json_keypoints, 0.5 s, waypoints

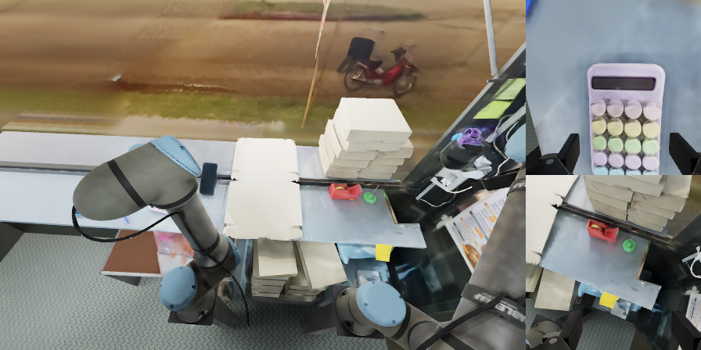R 244 -518 512, 38 12 -92, 36 -93 3, 87. L 405 566 51, -13 2 -99, 98 -16 -13, 88. Camera -116 40 948, 62 4 -78, 6 -100 0
{"right": {"points": [198.8, -532.6, 621.7, 224.9, -468.1, 510.2, 263.8, -568.1, 513.2]}, "left": {"points": [420.4, 563.6, 169.6, 457.8, 557.4, 43.7, 352.5, 574.8, 57.5]}}

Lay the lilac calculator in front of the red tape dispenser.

{"right": {"points": [198.9, -532.4, 621.6, 224.7, -468.1, 509.9, 263.8, -568.0, 513.0]}, "left": {"points": [431.7, 561.3, 136.7, 457.8, 556.3, 7.9, 354.3, 574.4, 31.2]}}
